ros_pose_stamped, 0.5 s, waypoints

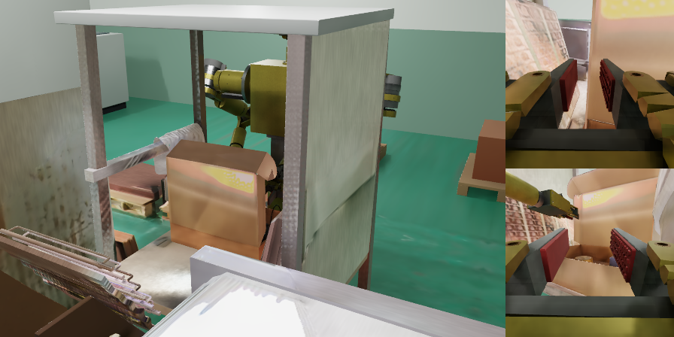R 273 -86 140, 85 48 21, 49 -87 -1, 43. L 585 177 217, 98 16 -10, 17 -98 3, 24. Camera 1910 835 863, -83 -44 -34, -47 88 0
right_pose: {position: {x: 0.2727, y: -0.0861, z: 0.1401}, orientation: {x: -0.610, y: -0.157, z: -0.751, w: 0.199}}
right_gripper: {position: 0.0432}
left_pose: {position: {x: 0.5847, y: 0.1773, z: 0.2173}, orientation: {x: -0.739, y: -0.075, z: -0.668, w: 0.044}}
left_gripper: {position: 0.0235}

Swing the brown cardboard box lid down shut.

right_pose: {position: {x: 0.2727, y: -0.0864, z: 0.1400}, orientation: {x: -0.610, y: -0.157, z: -0.751, w: 0.198}}
right_gripper: {position: 0.0450}
left_pose: {position: {x: 0.5481, y: 0.1114, z: 0.2227}, orientation: {x: -0.766, y: 0.031, z: -0.642, w: 0.014}}
left_gripper: {position: 0.0000}
